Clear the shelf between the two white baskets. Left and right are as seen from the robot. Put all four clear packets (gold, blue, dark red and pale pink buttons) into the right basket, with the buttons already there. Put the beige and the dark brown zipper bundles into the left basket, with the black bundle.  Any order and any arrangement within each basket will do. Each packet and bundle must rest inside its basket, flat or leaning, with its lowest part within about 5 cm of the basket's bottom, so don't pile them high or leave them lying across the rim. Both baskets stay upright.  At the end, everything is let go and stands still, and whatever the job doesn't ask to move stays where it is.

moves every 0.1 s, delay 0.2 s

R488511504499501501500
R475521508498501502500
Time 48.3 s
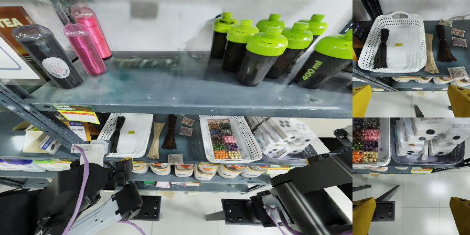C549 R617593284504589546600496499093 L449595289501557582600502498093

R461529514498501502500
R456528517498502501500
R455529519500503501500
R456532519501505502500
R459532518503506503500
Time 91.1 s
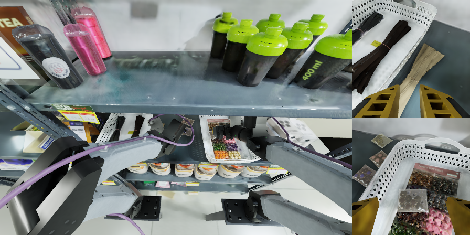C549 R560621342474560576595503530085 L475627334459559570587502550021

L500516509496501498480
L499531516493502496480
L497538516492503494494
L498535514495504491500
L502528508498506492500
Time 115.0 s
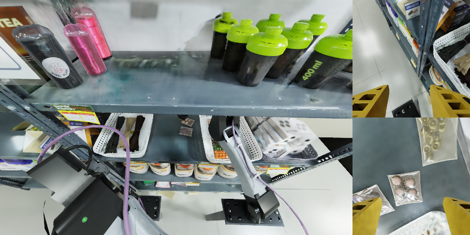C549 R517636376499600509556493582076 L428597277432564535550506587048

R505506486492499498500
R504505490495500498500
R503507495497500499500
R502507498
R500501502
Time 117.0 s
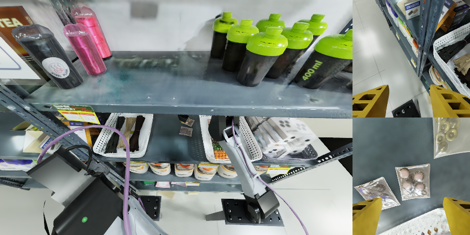C549 R518638372500600502555499584076 L428597277432564535550506587048

hold
R502509501499496499495
R502517503499491498495
R503526503498490497500
R503532503497491497500
R503535502497493497500
R503535501497496497500
R502530501498498498500
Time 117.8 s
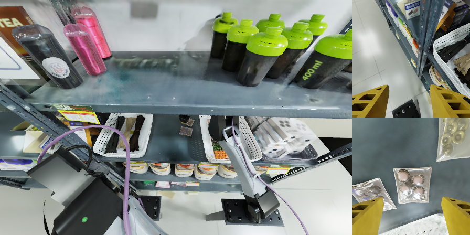C549 R519642372501600501548499588072 L428597277432564535550506587048

R501525503
R501523503
R501521502
R501518501
R501518501
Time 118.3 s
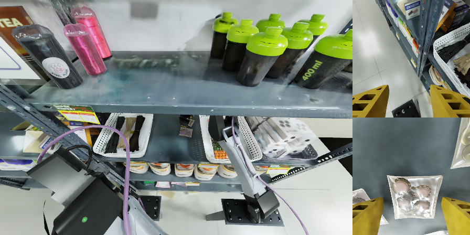C549 R519649372502600498546501589072 L428597277432564535550506587048

R501518501
R501518501
R501518501
R501518501
R501517501
R501518501
R501518501501499498500
R501518501502499497500
R501518501502499497495
R501517501501499497495
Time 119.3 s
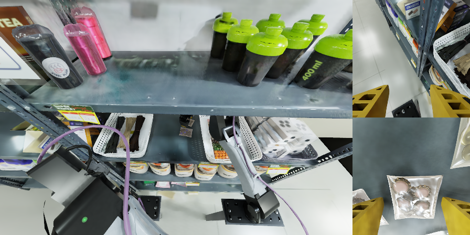C549 R519649372501600499546500589072 L428597277432564535550506587048

R501517501500499497495
R501517502500499496495
R501517502500499496495
R501517502500499496495
R502517502500499496495
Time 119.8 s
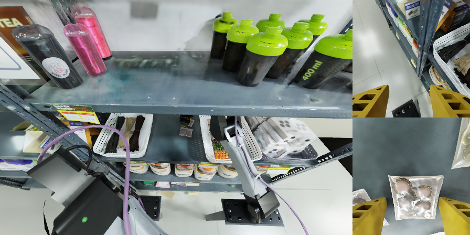C549 R519649372500600500546500589063 L428597277432564535550506587048

R502517502500499496495
R502517502500499496495
R502517502500499496495
R502517502500499496495
R502517502500499496495
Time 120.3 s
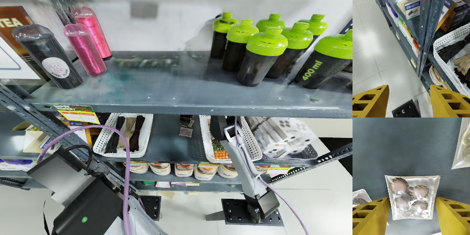C549 R519649372500600500546500589056 L428597277432564535550506587048

R502517502500500496495
R502506501500500497508
R502495501
R502483500499500499500
R502470500
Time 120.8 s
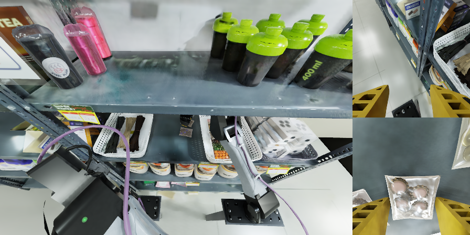C549 R519649372500600500546500589055 L428597277432564535550506587048

R503473496
R506483491495499498500
R508497487493500497500
R509504486492500496500
R508503488494500497500
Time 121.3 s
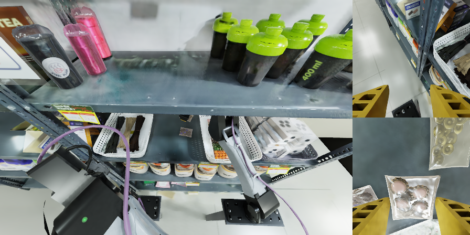C549 R518641375498600505546496589055 L428597277432564535550506587048

R506500491496500498500
R504498493497500499500
R503497495
R502496497
R500496499
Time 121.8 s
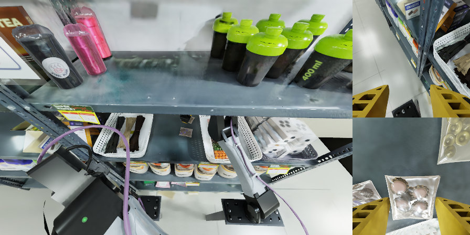C549 R519643373501600500546500589055 L428597277432564535550506587048

R499497501
R498497502
R499497502
R499497502
R499497502
R498497502
R499497502
R499497502
R499497502
R499497502
R499497502
R499497502
R498497502
R498498501
hold
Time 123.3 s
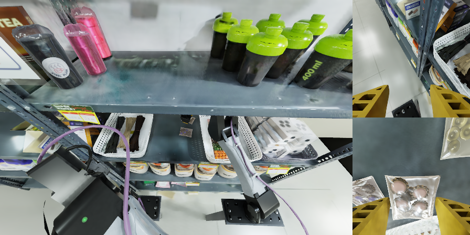C549 R520642372501600499546501589055 L428597277432564535550506587048

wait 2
R499496499503501495500
R498490500507502491500
R496485502511504487500
R493481503515505484500
R488479505519505483500
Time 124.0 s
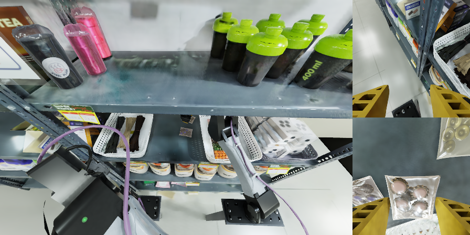C549 R520641372504600501546498589055 L428597277432564535550506587048

R487476508522506483500
R487475511526507482500
R488475513528508481500
R486474512531508481500
R484472513534509481500
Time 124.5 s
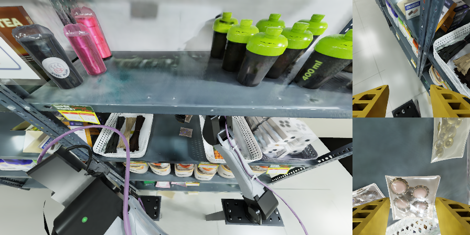C549 R515637372523596518545473585055 L428597277432564535550506587048

R481467513537509484500
R480462513539509486500
R475458510542509490500
R470454505543508492500
R464454496544508496500
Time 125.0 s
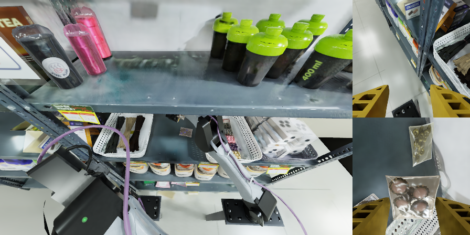C549 R507629373542578546540438568055 L428597277432564535550506587048

R459454488545507499500
R466458484546509503500
R476461482546511506500
R479468466541508507500
R476467451538504508500
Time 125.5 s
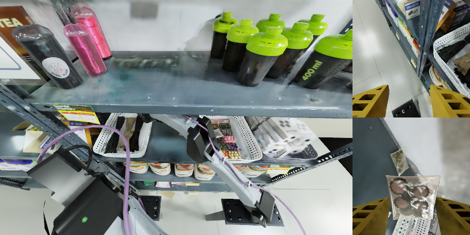C549 R492618368547550572538414534055 L428597277432564535550506587048

R474469439531498510500
R473471433525493511500
R492476444518495512500
R505476460516499517500
R517483471514501518500
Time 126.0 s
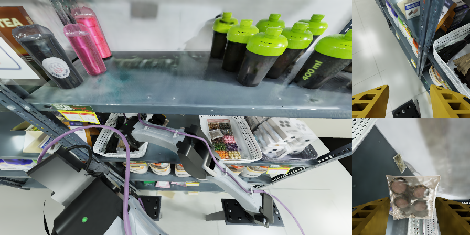C549 R482616346543532585545411511055 L428597277432564535550506587048

R523492475512502518500
R528502477507503519500
R528507479503503522500
R535506482500504524500
R539503485499505525500
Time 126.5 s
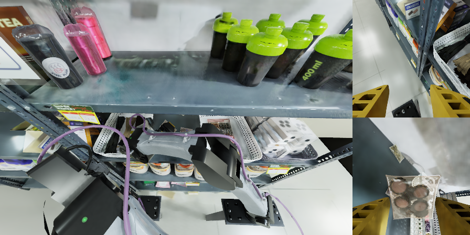C549 R492614335540532586555417505055 L428597277432564535550506587048

R545500488498506526500
R551501491497508525500
R555499491497508525500
R555496490497506525500
R556495491496506522500
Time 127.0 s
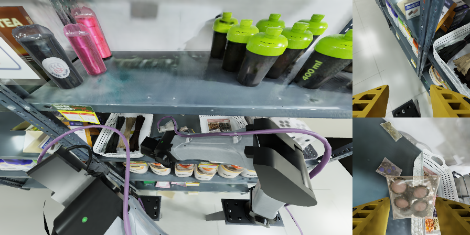C549 R515616326536550579576436507055 L428597277432564535550506587048

R558494494493506519500
R558506497490507513500
R559518496486506508500
R558528494483505508500
R558529494482505510500
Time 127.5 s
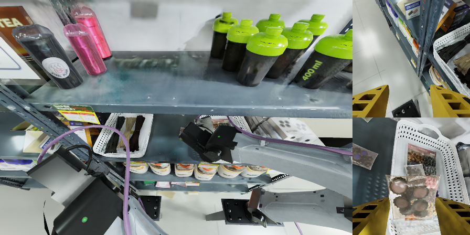C549 R543615322530567568591459500055 L428597277432564535550506587048

R550527496482503513500
R542527498480501516500
R531537502479498515500
R523546504478497515500
R510547505481494513500
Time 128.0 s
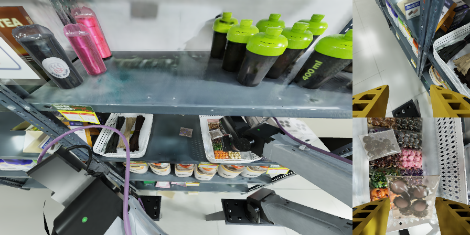C549 R570625319527586542596473493055 L428597277432564535550506587048

R503540506486493512500
R497527508493493510500
R497520509496494508500
R497514507498496505500
R498510506500497503500
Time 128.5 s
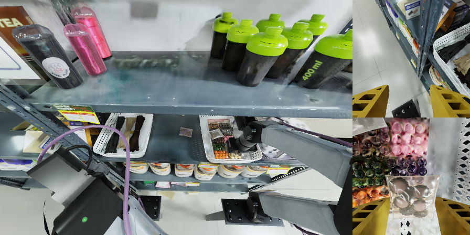C549 R576639319513597521599487498055 L428597277432564535550506587048

R498506505
R500506504
R501506503
R501506502
R501505502
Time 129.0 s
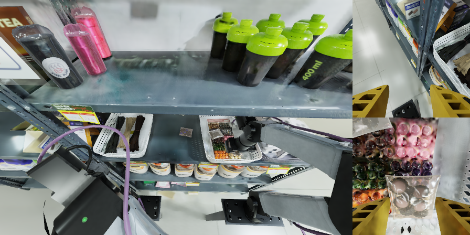C549 R576640320508597521600491502055 L428597277432564535550506587048

R501504501
R501502501
hold
hold
hold
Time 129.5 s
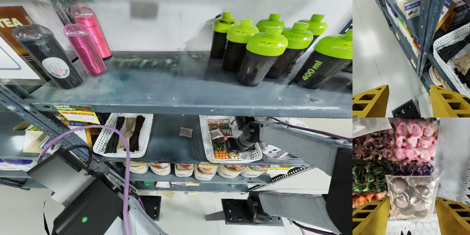C549 R576641321508597521600491502055 L428597277432564535550506587048

hold
R500500499499500500515
R500500499499500500515
R500500499499500500508
hold
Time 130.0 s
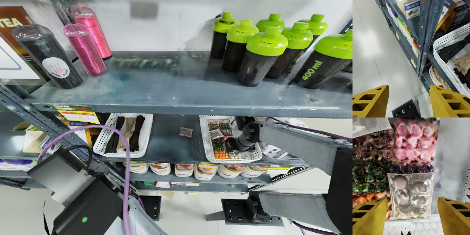C549 R576642321508597521600491502065 L428597277432564535550506587048

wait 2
R496482499506502496500
R493465499512504491500
R476451502523504489500
R463446504530504489500
R452454508532507489518
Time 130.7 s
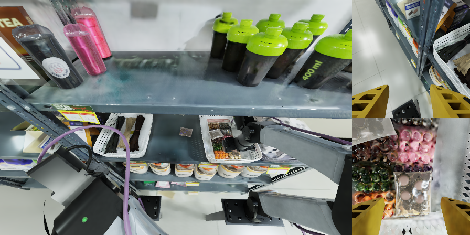C549 R575639321510596525599489502069 L428597277432564535550506587048

R450463511532511490518
R448470516529511492509
R446468524529511494500
R441467528529509497500
R437469527529507499500
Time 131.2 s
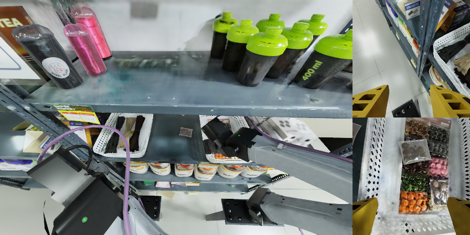C549 R550626321521581555596472504087 L428597277432564535550506587048

R431473522529505499500
R425474520529503500500
R420474518529502500500
R420473517528502500500
R422471518527502500500
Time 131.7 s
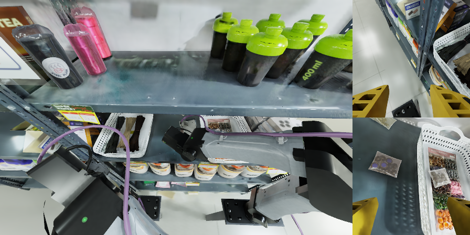C549 R521622328526563573593464498087 L428597277432564535550506587048

R426470518526502498500
R438472518523503497500
R446474518521504495500
R458480514516503493500
R464485510512502491500
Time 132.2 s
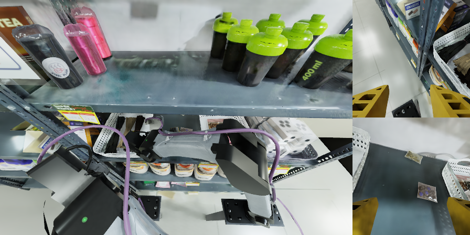C549 R487617336523543587594468491087 L428597277432564535550506587048

R472490505508500488500
R474493503505498485500
R480495505503498483500
R483496508501498482500
R488496517500499482500
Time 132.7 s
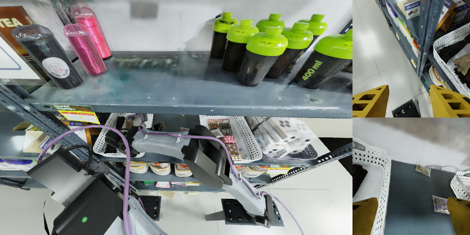C549 R472616343526534590593464487087 L428597277432564535550506587048

R494495524499500482500
R502491533496499482500
R509488541493499483500
R532484551489500483500
R550483557485502483500
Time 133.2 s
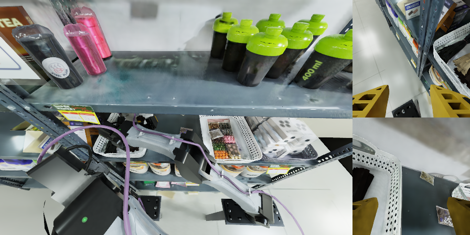C549 R465615352527534590588453491087 L428597277432564535550506587048

R563500545478501477500
R565506532474500475500
R548524510469495477500
R533530496465491481500
R518532487464487488500
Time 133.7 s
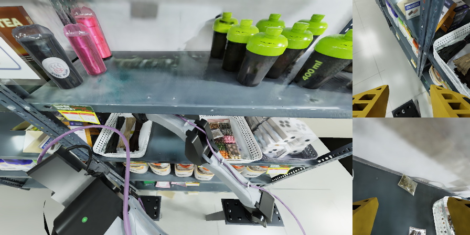C549 R486615374540546579576435499087 L428597277432564535550506587048

R513535486464485492500
R516538485463484493500
R520535486463484495500
R521522484464484498500
R520512483466483501500
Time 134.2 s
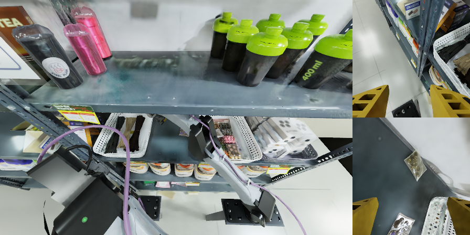C549 R494629372537572559564434539087 L428597277432564535550506587048

R522509478466482503500
R523508476466482504500
R526505473466482505500
R525501474467483507500
R523499473471484507500
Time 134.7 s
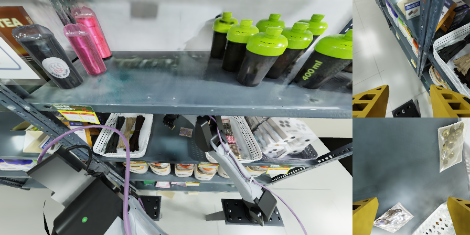C549 R504640368529592528555460573087 L428597277432564535550506587048

R519497474475486506500
R511494477483490504500
R503488482490493503500
R500487485494495502500
R499485487496497501500
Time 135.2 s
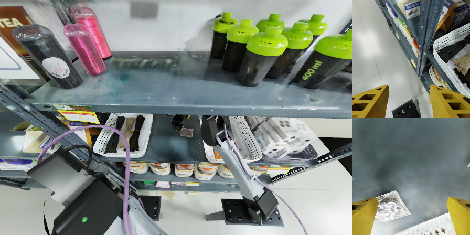C549 R513645364520598504546487588087 L428597277432564535550506587048

R500484488497498501500
R500483490
R500484491
R500487494
R500494496
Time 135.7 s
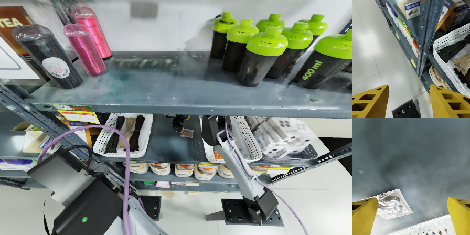C549 R513644362519598500544491589087 L428597277432564535550506587048

hold
R500503499
R500503500
R500502500
R499502500
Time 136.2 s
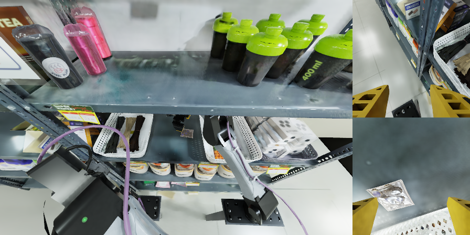C549 R514641361518598500544492590087 L428597277432564535550506587048

R500502500
R500502500
R500502500
R499501501
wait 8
R500502500
R500503500
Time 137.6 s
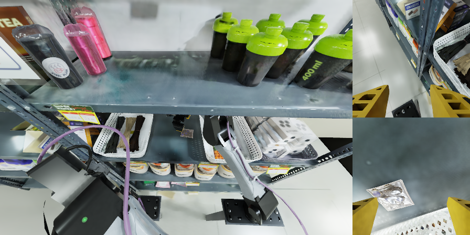C549 R513641361518598500544492589087 L428597277432564535550506587048

R500503499
R497502505503506500506
R493501511507511501506
R488499518512518502500
R486502520515524503500
R487503522517527503500
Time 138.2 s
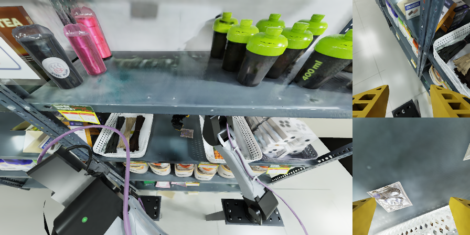C549 R512639363516599504548489587092 L428597277432564535550506587048

R488502524519529504500
R487499530522530505500
R487496532524531506500
R486494533525531507500
R486494534526531507500
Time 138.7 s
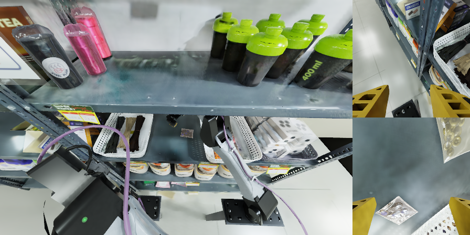C549 R507637368516597516571478566092 L428597277432564535550506587048

R486495534527531508500
R487500534527530508500
R490504532527530507500
R491507531527530507500
R493506530528530508500
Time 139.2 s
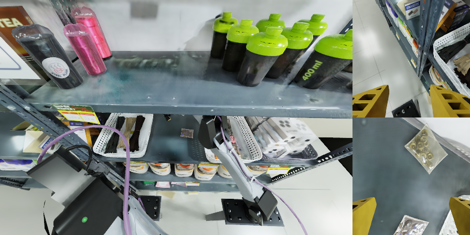C549 R503634376517592535590471533092 L428597277432564535550506587048

R494507530529530508500
R499509528529530509500
R500503530531529510500
R505501531530528511500
R507489534532527514500
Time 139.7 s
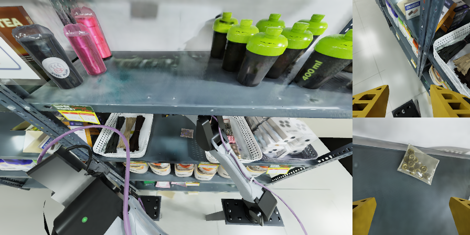C549 R501637382526582551596472496092 L428597277432564535550506587048

R508487532530523513500
R510488528527520512500
R507480524522514509500
R504474521519510508500
R504471518516508506500
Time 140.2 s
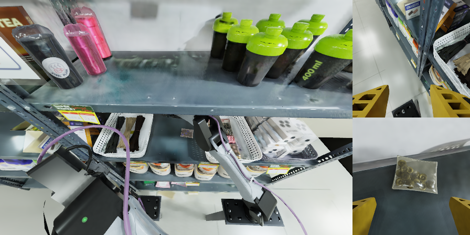C549 R503643387533572561594484469092 L428597277432564535550506587048

R505474515513507505500
R505475513512506504500
R505476513511505504500
R504478511510504503500
R504481509507503503500
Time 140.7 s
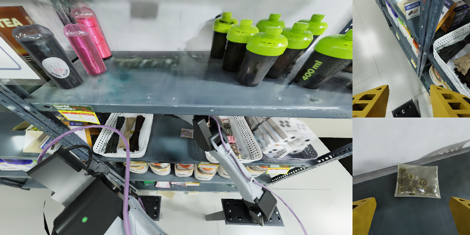C549 R503641389533569565592490463092 L428597277432564535550506587048

R503488507505502502500
R502497503
R501504500
R499506498
R499504498
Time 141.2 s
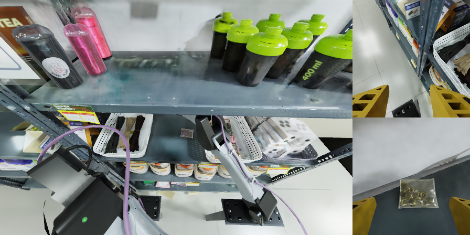C549 R504635392534564569591496459092 L428597277432564535550506587048

R498502499
R498502499
R499502499
R499502499
R499502499
R499502499
R499502499
R499502499
R499502499
R499502499
R499502499
R499502499
R508514500499500497500
R518526501499502495500
R519529504499500497500
R517520511501498500500
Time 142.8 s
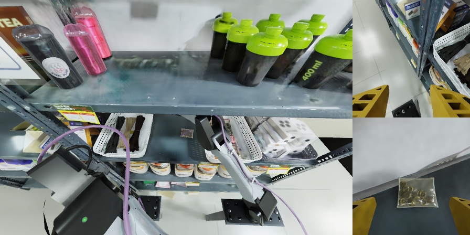C549 R504638391534564568591494460092 L428597277432564535550506587048

R510510514504498502500
R503505513504498503500
R501510508503498502500
R500514504
R501517503
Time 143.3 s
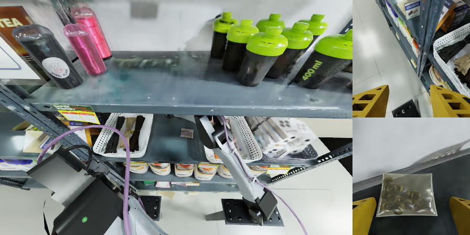C549 R509646392535564568591492460092 L428597277432564535550506587048

R503519500
R504519499497499499500
R504519498497499498500
R505519497496499498500
R505519497496499498500
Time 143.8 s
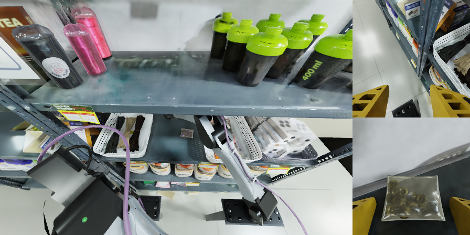C549 R508647394533562571592496460092 L428597277432564535550506587048

R505519497496499498500
R505518497496499498500
R505518497496499498500
R505518496495499497500
R506517495495500497500
R506517495495500497500
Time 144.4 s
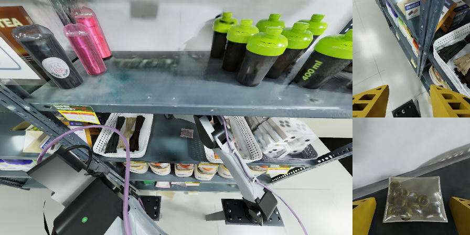C549 R508647395532562572592498461092 L428597277432564535550506587048

R506517495495500497500
R506518495496500499500
R506520494497500502500
R506519494497500501495
R506519493495499500495
R506518493495500500495
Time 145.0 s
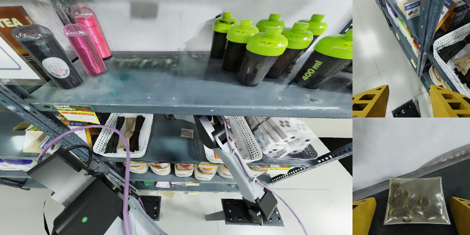C549 R508647395531560573592500460091 L428597277432564535550506587048

R506518493494500500495
R505518493494500500495
R505518493494500500495
R504518492494500500495
R504518492494500500495
